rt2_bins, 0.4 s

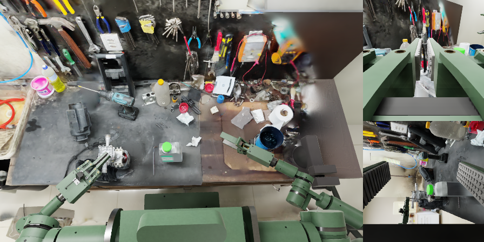R 377 -180 302, 54 81 -21, 0 -26 -97, 85. L 312 313 279, 71 -70 -1, -70 -71 1, 8. Camera 69 -7 1296, 36 0 -93, -2 -100 -1

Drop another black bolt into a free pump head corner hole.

0 128 128 128 128 128 128 0 128 128 128 128 126 128 186
